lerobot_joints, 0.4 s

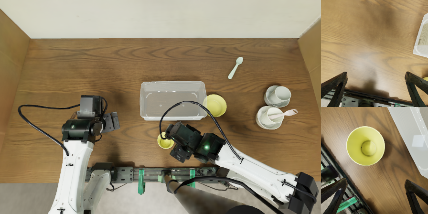R joints 57 65 46 -53 2 -3, 134 -55 129, 18 23 -96, 85 -52 3, 92. L joints -1 57 54 -67 -4 -13, 206 261 181, 31 8 -95, 24 -97 0, 92. Camera 32 31 911, 32 0 -95, 0 -100 0
{"right_j1.pos": 57.1, "right_j2.pos": 65.3, "right_j3.pos": 45.9, "right_j4.pos": -52.6, "right_j5.pos": 1.5, "right_j6.pos": -2.8, "right_grip.pos": 99, "left_j1.pos": -1.5, "left_j2.pos": 57.4, "left_j3.pos": 53.9, "left_j4.pos": -67.3, "left_j5.pos": -4.1, "left_j6.pos": -13.0, "left_grip.pos": 99}

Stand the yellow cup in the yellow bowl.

{"right_j1.pos": 57.3, "right_j2.pos": 64.9, "right_j3.pos": 47.7, "right_j4.pos": -52.9, "right_j5.pos": 0.0, "right_j6.pos": -3.5, "right_grip.pos": 100, "left_j1.pos": -1.5, "left_j2.pos": 57.4, "left_j3.pos": 54.0, "left_j4.pos": -67.3, "left_j5.pos": -4.1, "left_j6.pos": -13.0, "left_grip.pos": 100}
